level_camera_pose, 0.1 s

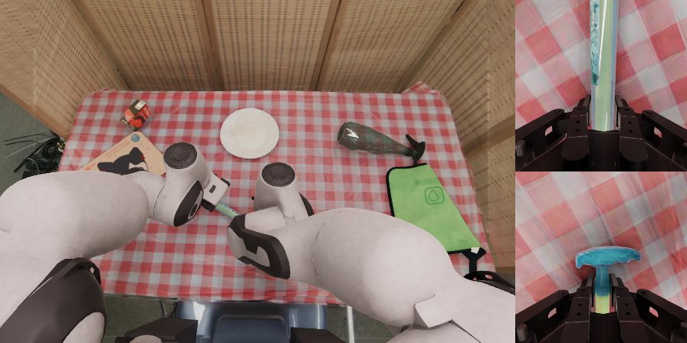R 35 857 141, -5 98 -19, -49 -19 -85, 17. L -155 864 246, 0 100 0, -51 0 -86, 25. Camera 885, 1 93 36, 100 -1 0
R509714285495598481451481415017 L461716312500600500449500414025

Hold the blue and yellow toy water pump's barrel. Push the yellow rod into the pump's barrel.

R506713285497598480450481415056 L461715311500600499449499414060
